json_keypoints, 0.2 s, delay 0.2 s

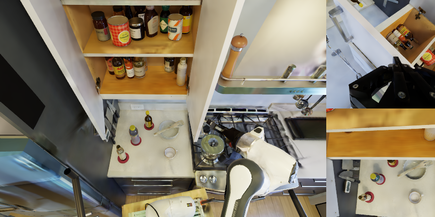R 258 -216 740, 84 39 -38, -2 72 69, 0. Camera -122 61 1407, 59 -11 -80, -18 -98 0
{"arm": {"points": [157.5, -262.5, 785.5, 258.6, -223.0, 733.3, 258.1, -208.6, 747.2]}}

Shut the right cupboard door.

{"arm": {"points": [192.2, -289.6, 788.5, 296.7, -255.1, 739.7, 295.3, -239.4, 751.9]}}
